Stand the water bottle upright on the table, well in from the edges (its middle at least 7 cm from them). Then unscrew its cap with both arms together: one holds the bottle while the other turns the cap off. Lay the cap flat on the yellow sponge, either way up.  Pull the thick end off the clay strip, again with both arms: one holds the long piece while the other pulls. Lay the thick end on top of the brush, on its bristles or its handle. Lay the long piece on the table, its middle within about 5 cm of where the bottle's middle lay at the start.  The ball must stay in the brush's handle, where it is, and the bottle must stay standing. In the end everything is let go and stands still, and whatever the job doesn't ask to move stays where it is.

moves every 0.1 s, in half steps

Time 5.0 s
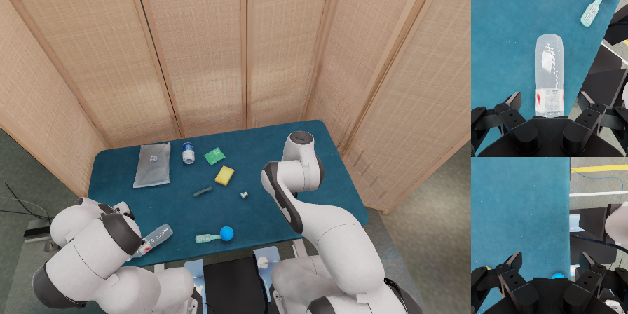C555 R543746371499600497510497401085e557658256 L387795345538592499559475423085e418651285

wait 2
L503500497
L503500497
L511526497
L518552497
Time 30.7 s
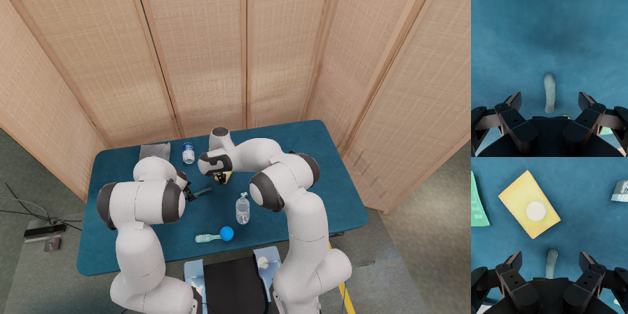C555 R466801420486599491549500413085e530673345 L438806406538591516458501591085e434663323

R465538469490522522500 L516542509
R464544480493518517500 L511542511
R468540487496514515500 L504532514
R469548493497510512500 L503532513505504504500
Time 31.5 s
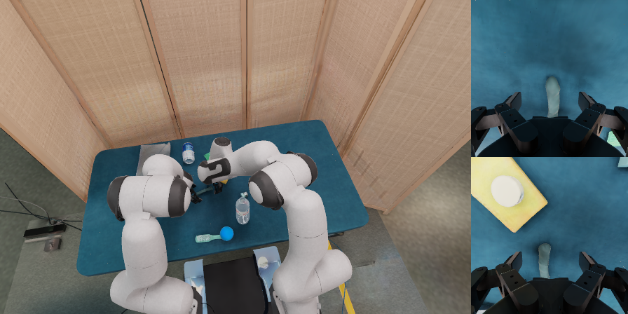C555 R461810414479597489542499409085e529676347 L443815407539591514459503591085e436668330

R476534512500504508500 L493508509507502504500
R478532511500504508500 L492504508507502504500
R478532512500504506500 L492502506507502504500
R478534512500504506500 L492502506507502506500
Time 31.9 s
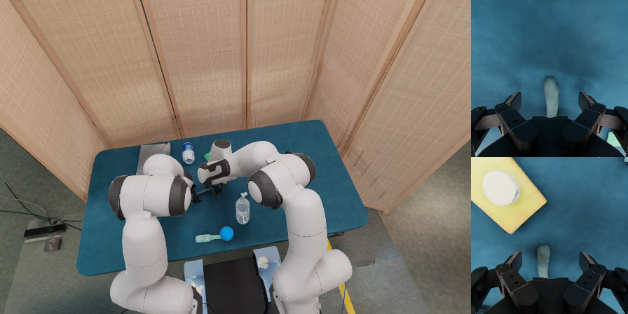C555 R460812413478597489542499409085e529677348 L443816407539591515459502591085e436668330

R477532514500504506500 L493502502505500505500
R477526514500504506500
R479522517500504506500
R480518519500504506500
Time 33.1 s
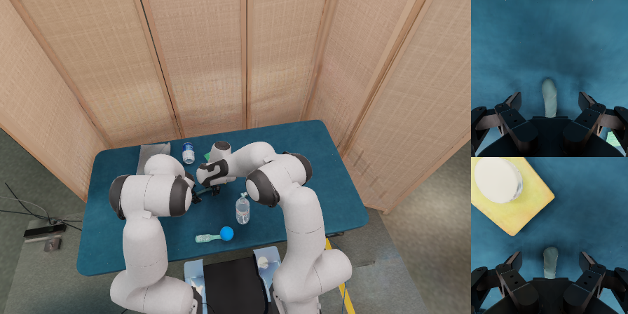C555 R457817415475596489540500408085e527681351 L442816408537591517460499591085e436669331

R502496499
R502494499
R503496497
R503496497
R503496497
R503496497
R503496497
R503496497
R503496497
R503496497
R505496497
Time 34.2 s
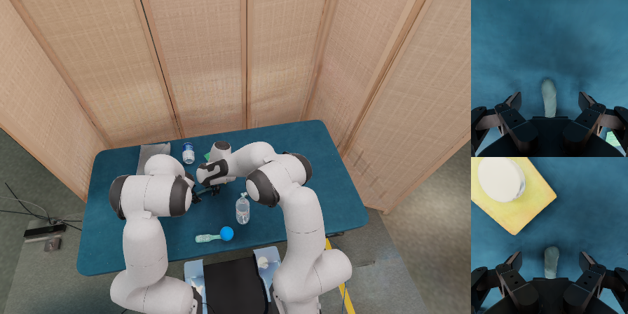C555 R457816415475596489540500408085e527681351 L442816408537591517459499591085e437669330

R505496497
R505498495
R505500495
R505500495
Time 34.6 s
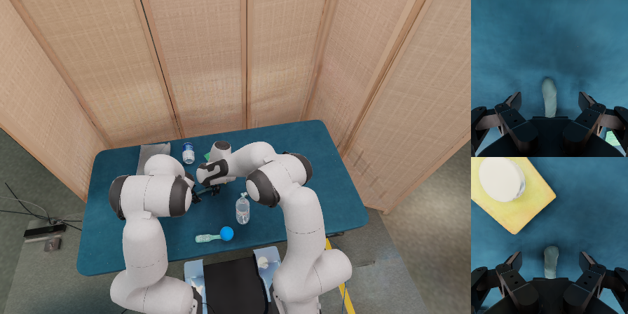C555 R457816415475596489540500408085e527681351 L442816408537591517459499591085e437668330

R503500497
hold
hold
hold
hold
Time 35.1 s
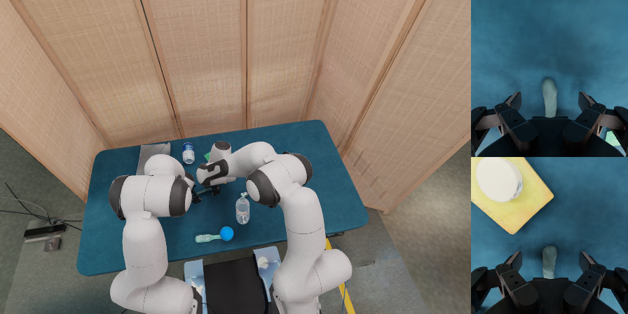C555 R458816414475596489540500409085e527681351 L442816408537591517459499591085e437668330

R501502502500500500460 L500500500501502498460
R501502502500500500460 L500500500501502498460
R501502502500500500460 L500500500501502498460
R499502502500500500460 L500500500501502498460
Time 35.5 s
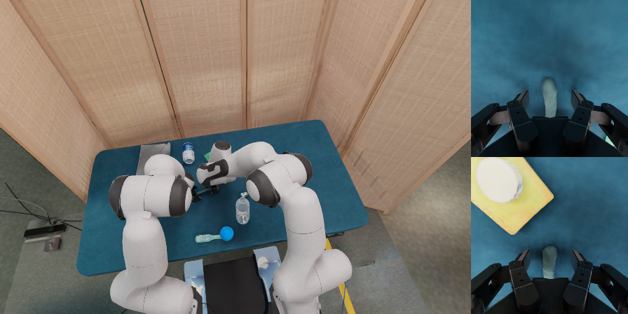C555 R458816414475596489540500408056e528681351 L442816408537591517459499591059e437668330

R499500502500500500460 L500500500501502498460
R499500502500500500460 L500500500501502498460
R499500502500500500460 L500500500501502498460
R499500502500500500468 L500500500500502500464
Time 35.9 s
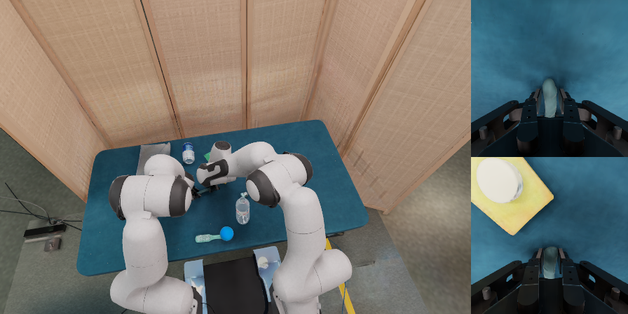C555 R458816415475596489540500408020e528681351 L442816408537591517459500591023e436668330

R499500502500500500478 L498500501500502500473
R499500502500500500481 L500502500500502500481
R498500501500500500481 L500502500500502500482
R498500501500500500481 L500502500500502500482
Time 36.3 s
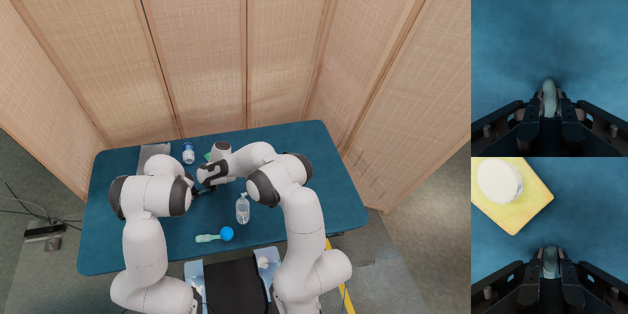C555 R458816415475596489540500408019e528681351 L442816408537591517459500591017e436668330

R499500502 L500502500500500500482
R499500502
R498500501
R498500501
R499500502
R499486502 L500488500
R499472502 L500474500
R511466505 L500466500
R523462508 L501462498
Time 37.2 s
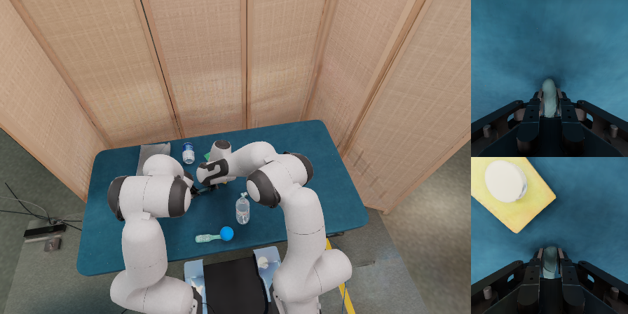C555 R458815415475596490540501408019e528680350 L442814408537591517460499592017e436668329

R534464512 L502466494
R544466512 L501472490
R554460513 L500480485
R557454510 L499486487496496501490
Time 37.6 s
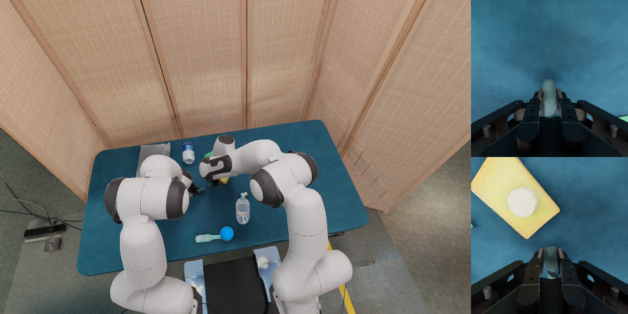C555 R463809420475596491539502408019e531677349 L442810409538591518461498592017e435666327

R553442490496492499490 L497466487496496501490
R545434471496486499490 L494444486496496501490
R522446436496474499490 L478438467
R504460405498462499490 L465440449498498499490
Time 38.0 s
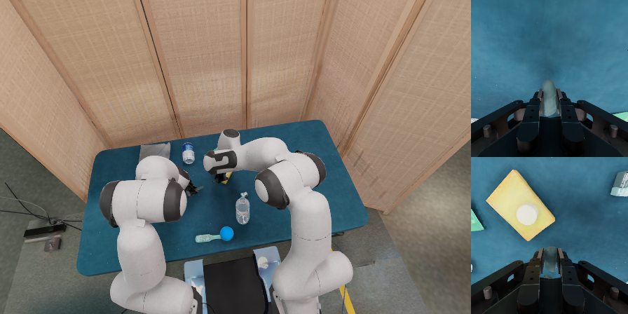C555 R468801419476597489546501411019e534672345 L439806407538591516462499593017e434663323

R493478405498464499490 L466456443
R489490397496462499490 L459472430498504499490
R490494395496460499490 L454482425498512501490
R494496409498464499490 L457490432499514502490
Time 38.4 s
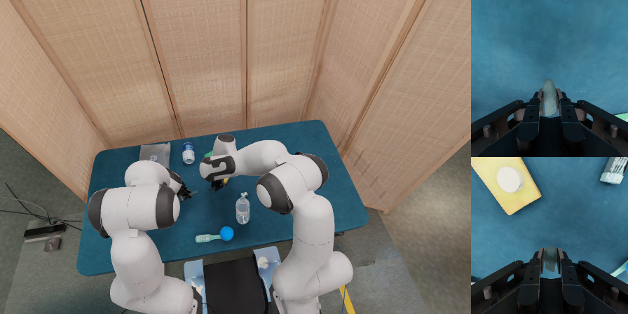C555 R464800406478596484562501421019e534668341 L433802398539591514465500594017e431659316

R493496407499460498490 L451490430500520500490
R492494402501458498490 L448490427500528500490
R496494412501462498490 L453490437500526500490
R495494407501458496490 L450490434502528501490
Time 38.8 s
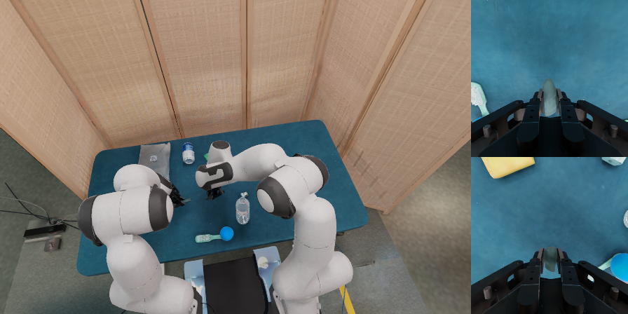C555 R461799394480596480575501434019e534666337 L425802388540591508478501597017e428657313

R493494405501456496490 L448490432502532501490
R496494416501460496490 L455492438502528501490
R496496412502458494490 L452492435502528501490
R497496408502456494490 L448492432502532501490
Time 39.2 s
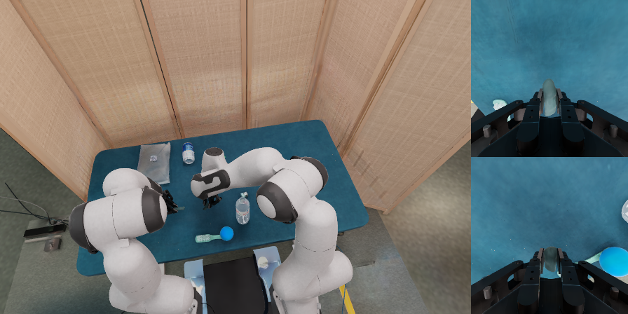C555 R458799383483596477585502447019e533664334 L419802380541591503491501600017e425656310

R498496416502460494490 L455492440502528501490
R498496412503458497490 L451492438502528501490
R496496410503456497490 L448492434502530501490
R502496419504460495490 L454492441502528501490
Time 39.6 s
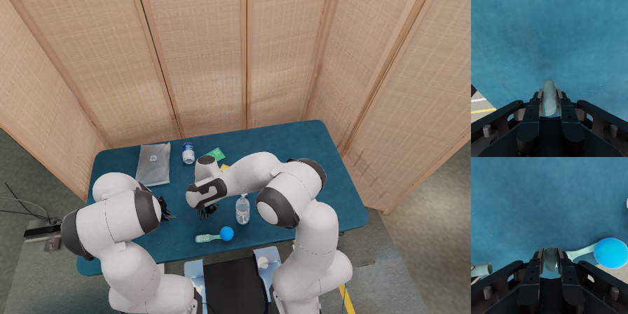C555 R455799371488596474593502464019e532663330 L411803371541591496507501600017e422655307

R498498416504458495490 L451492438502530501490
R498498412504454495490 L447494435504532501490
R501498423504460495490 L455494444504528501490
R501508430504458495490 L451494438502528501490
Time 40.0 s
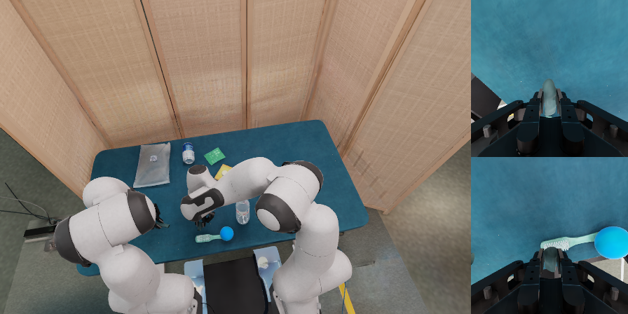C555 R451799358494596473599502485019e530661327 L403803360540591489525500597017e419654304

R503518437504456495490 L447494435502532501490
R506520450503460497490 L453494443501528502490
R508532465501466496490 L450498442504526501490
R508544479501472496490 L450502440504522501490
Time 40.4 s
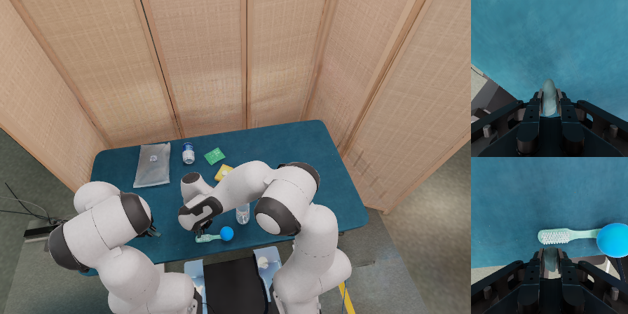C555 R451801351499596473600501502019e528661326 L395803351539591483539500592017e417654302

R507544490501480498490 L460504451502518501490
R506548493499486498490 L467518462501512502490
R502548499500492500490 L476528473501510502490
R499544502 L482532483501508502490
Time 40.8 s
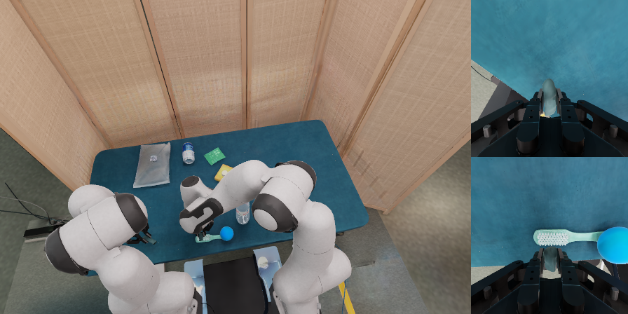C555 R452805350502596473600500508019e527663328 L391804345539590482544499590017e416654301

R497538503 L482540491501506504490
R497532503 L482544499500502506490
R497526503 L484546504500500506490
R495524503 L485544508500498506490
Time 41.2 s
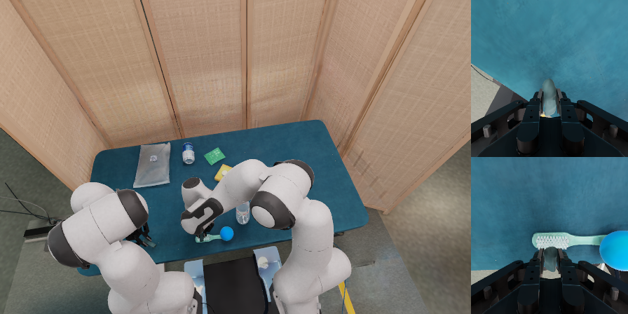C555 R452808350502596472600501508019e526665331 L391808342539590480547499588017e415655305

R495522503 L487538511502498509490
R495518503 L484536514502500509490
R495516503 L484534514502500507490
R495516503 L486534515502498507490
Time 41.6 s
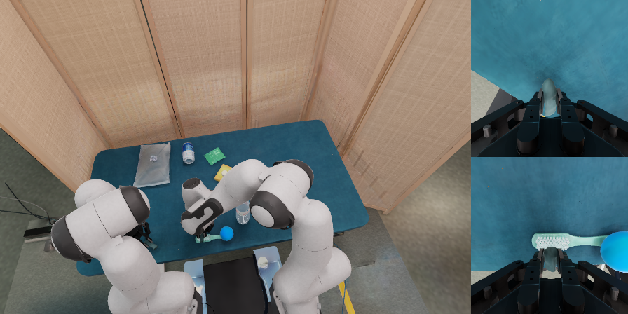C555 R452809350502596472600501508019e526665331 L391811342539590480547499588017e415656308

R495514505 L483530516502498507490
R495514505 L481524516502498507490
R495514503 L481520516502500507490
R496510501 L481516516502498507490
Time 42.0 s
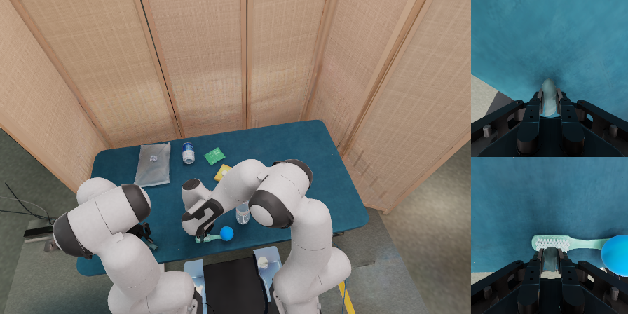C555 R452810350502596473599501510019e525666332 L391813342539590480547499588017e415657310

R496506501 L483516516502498509490
L483514516502498509490
L488514513500500506490
L492510508
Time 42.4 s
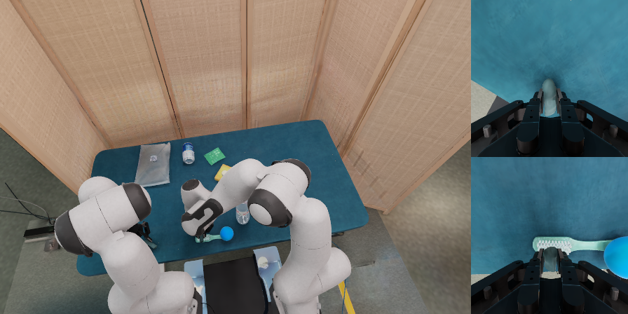C555 R451811350502596473600501510019e525666333 L390814343537591481547499588017e415658311

L495506503
hold
hold
hold
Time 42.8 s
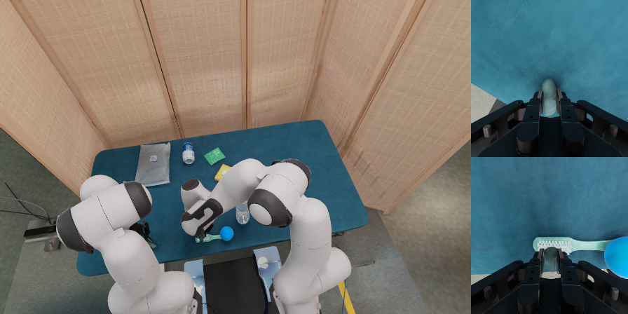C555 R451811350502596473600501509019e525666333 L389815344536591481547500588017e415659313

L502496501
L502496501
L502496501
L502496501
L502496501
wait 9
L503500497
R501498502 L503500497
R498500506 L503500497
R498500506
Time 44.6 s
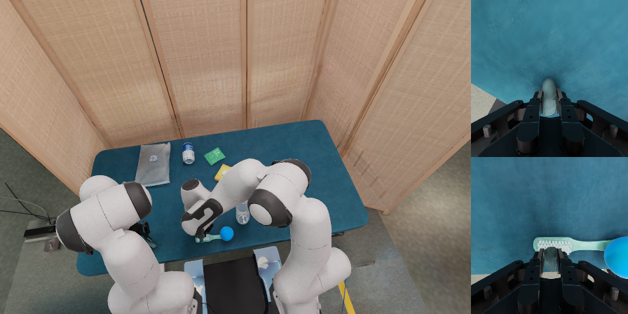C555 R451811350502596473600501509019e525666333 L389815344536591481547500588017e415658313

R498500506
R498500506500500500534 L500500500500498500535
R498500506500500500534 L500500500500498500535
R499500504500500500533 L500500500500498500534
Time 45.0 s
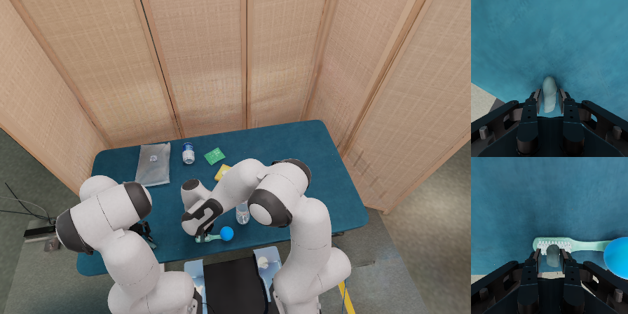C555 R451811350502596473600501509029e525666333 L389815343536591481547500588027e415658313

R497500503500500500523 L500500500500500500526
R497500503500500500514 L500500500500500500517
R498500501498500499505 L500500500500500500509
hold
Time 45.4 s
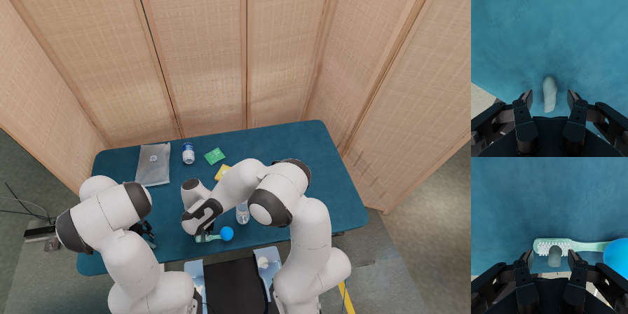C555 R451811351502596474600501509052e525666333 L389815343536591481547500588052e415658313

hold
hold
hold
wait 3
R498486499 L500484500
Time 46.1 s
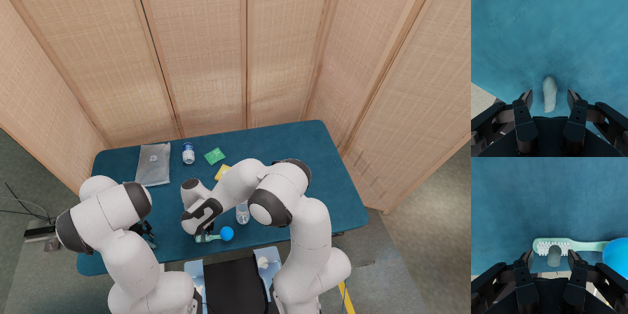C555 R451810351502596473600500510052e525666332 L389815343536591481546500589052e415658312

R498470499 L500468500
R498448499 L500446500
R499428498 L502428499
R499406496 L503410497
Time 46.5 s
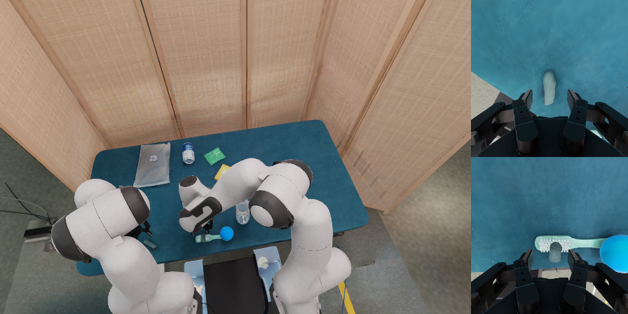C555 R451806352503596473600499509052e526665330 L388809344536591481546500589052e416656306

R504394495 L505400497
R506394493 L505402495
R510400494 L506406493
R510430493 L505436491
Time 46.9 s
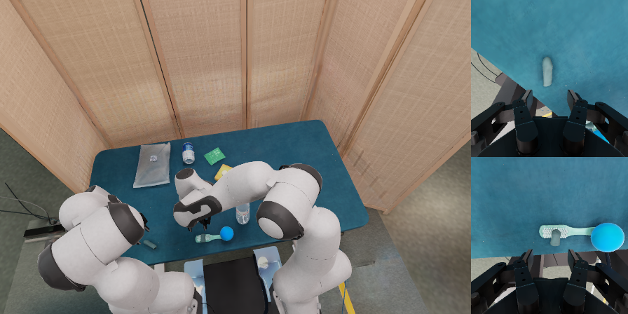C555 R450793352503596473600499509052e529660323 L389797345537591481546500589052e417652293

R510458493 L501462490
R509482490 L497484487
R509494490 L494496484
R510500493 L492500485
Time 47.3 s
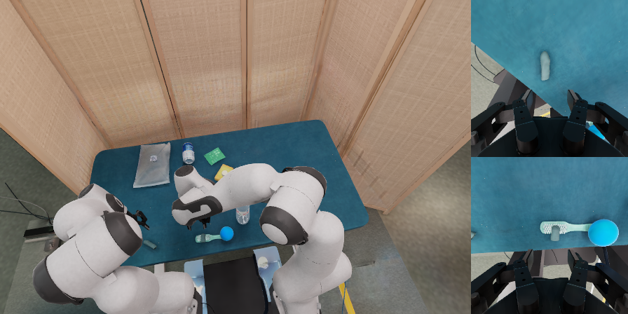C555 R450788352502596473600500509052e531657319 L390792345537591483546498589052e417651286

R510500494 L489500487
R507498496 L490500491
R503498497 L493498494
hold
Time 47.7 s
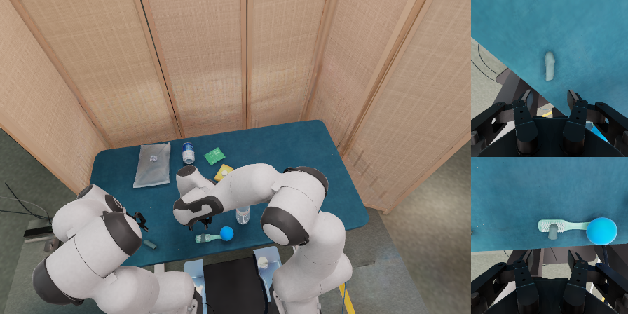C555 R451788351502596472600500510052e532657318 L389792343537591481546499589052e417651286

hold
L501498504
R497502503 L501498504
R495502503 L499498504
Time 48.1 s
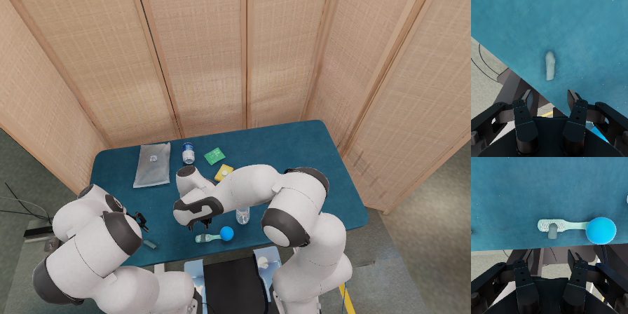C555 R452788351503596473600500510052e532657318 L389792343536591481547500588052e417651286

R495502503 L499498504
R495502503
R498502501
hold
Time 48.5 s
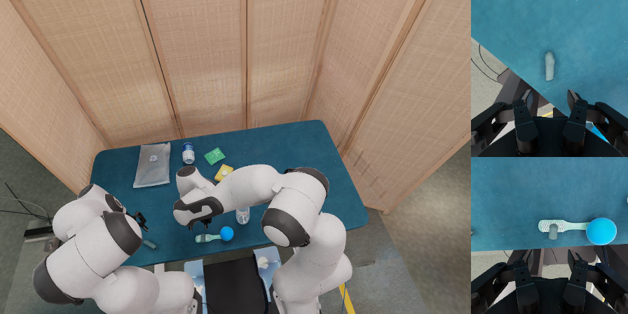C555 R451788351502596473600501510052e532657318 L389792343536591481547500588052e417651286

hold
hold
hold
hold
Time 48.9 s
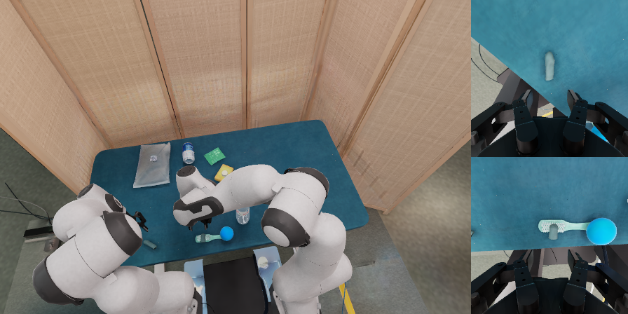C555 R451788351502596473600501510052e532657318 L389792343536591481547500588052e417651286

hold
hold
hold
hold
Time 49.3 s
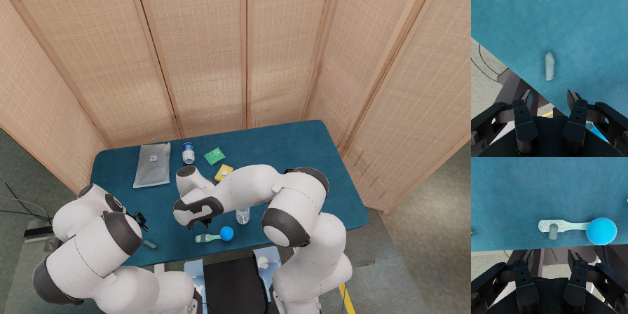C555 R451788351502596473600501510052e532657318 L389792343536591481547500588052e417651286

hold
hold
hold
hold
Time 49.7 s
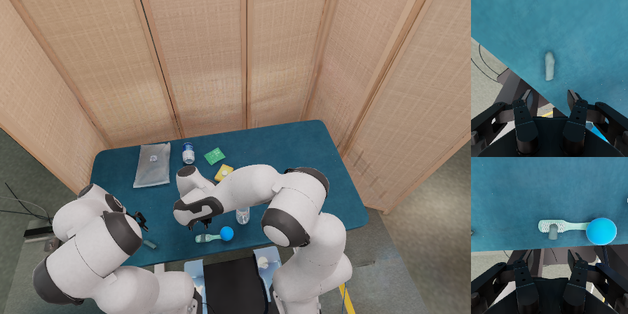C555 R451788351502596473600501509052e532657318 L389792343536591481547500588052e417651286

done
